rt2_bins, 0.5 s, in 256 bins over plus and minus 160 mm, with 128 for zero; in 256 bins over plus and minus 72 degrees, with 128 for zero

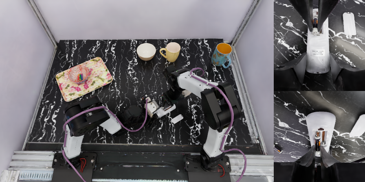R 276 -129 40, -1 5 -100, -85 -52 -2, 9. L 239 -79 19, 49 -80 -35, -85 -53 0, 46. Camera -160 -26 952, 50 5 -87, 3 -100 -4

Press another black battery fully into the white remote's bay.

0 132 125 127 125 126 128 255 128 128 128 128 128 128 167
